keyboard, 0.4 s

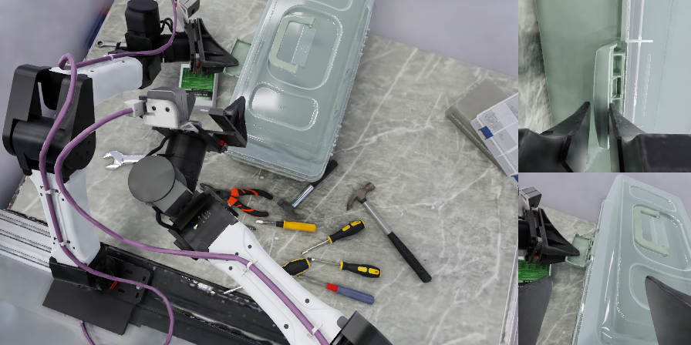R -70 515 234, 22 3 97, 93 -32 -20, 89. L -55 671 396, 96 21 18, 22 -97 -7, 17. Camera 763, 1 98 21, 100 -1 0

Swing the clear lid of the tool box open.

R> f16 w1 k1 l4 L> x17
